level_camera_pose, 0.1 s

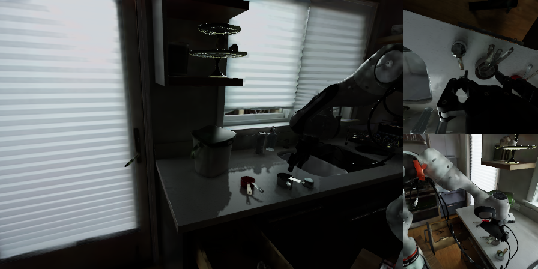R 483 446 905, -14 98 14, -83 -4 -56, 81. Camera 537, 1 29 96, 100 -2 0
R621611476486598514417496444081

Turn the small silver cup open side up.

R630612473475593527421497438082
